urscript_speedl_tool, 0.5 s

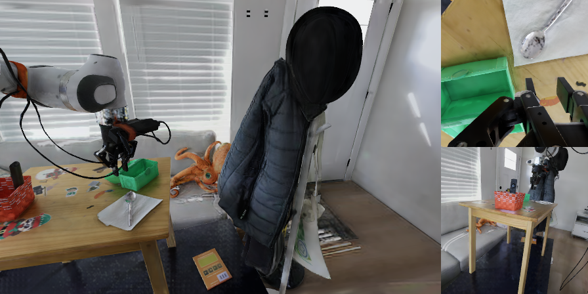R -325 349 617, -7 100 4, -51 -1 -86, 30. Camera 463, 0 39 92, 100 -1 0

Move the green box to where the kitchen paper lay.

speedl(in_tool([-0.037, -0.026, -0.009, -0.01, 0.06, -0.17]), a=5)
rq_move(166)
